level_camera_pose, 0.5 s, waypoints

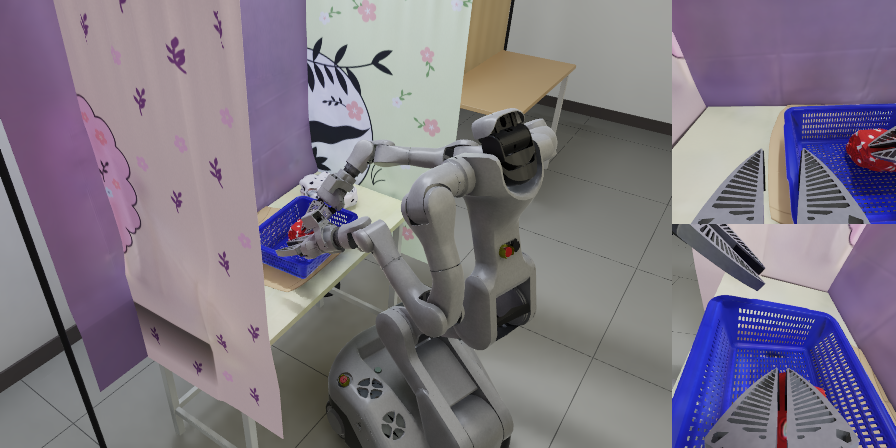R -103 1165 1672, -61 66 -43, -74 -29 61, 8. L -160 1122 1503, -71 52 48, 57 0 82, 47. Base. Camera 1282, 0 56 83, 100 0 0
R474791668439566457426471561008 L460780626429552548557500582047 B500500500

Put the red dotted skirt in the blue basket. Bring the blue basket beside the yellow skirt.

R477798664441567455425475562000 L459780626429551548555500583049
